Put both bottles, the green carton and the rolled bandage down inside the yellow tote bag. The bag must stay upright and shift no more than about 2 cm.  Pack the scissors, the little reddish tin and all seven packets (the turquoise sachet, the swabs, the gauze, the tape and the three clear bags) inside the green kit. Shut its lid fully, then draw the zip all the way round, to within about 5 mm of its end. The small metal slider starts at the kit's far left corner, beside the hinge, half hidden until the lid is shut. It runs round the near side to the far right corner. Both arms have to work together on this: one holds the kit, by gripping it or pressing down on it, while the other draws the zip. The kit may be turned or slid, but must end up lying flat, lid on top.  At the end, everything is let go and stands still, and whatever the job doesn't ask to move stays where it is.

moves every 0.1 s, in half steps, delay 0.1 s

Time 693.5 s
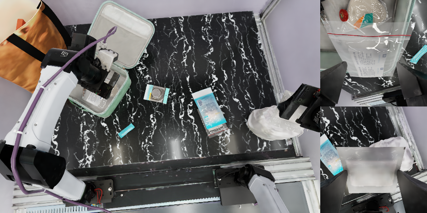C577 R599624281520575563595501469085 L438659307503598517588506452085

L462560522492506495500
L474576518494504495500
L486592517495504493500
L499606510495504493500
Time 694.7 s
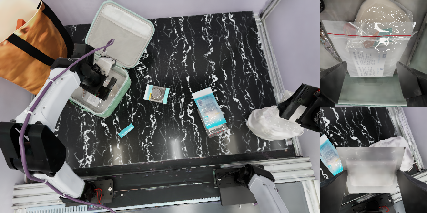C577 R599624281520575563595501469085 L432678310503599516586505449085

L504534496495498493500
L503532494494498495500
L502522496494498495500
L495508487
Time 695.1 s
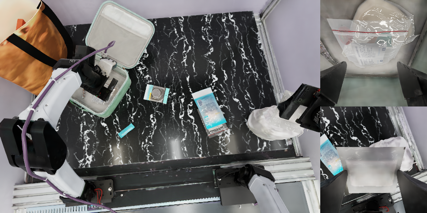C577 R599624281520575563595501469085 L432682310505599514586503449086

L488500479
L481494470
L479484468
L483468484510502501500
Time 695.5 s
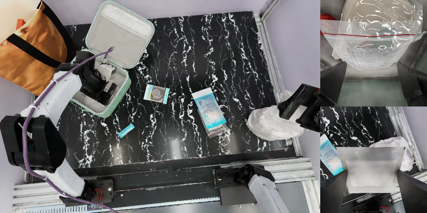C577 R599624281520575563595501469085 L430687305506599509587499450086

L490464495512502501500
L496468504510502501500
L504456517510502501500
L512444525508502501500
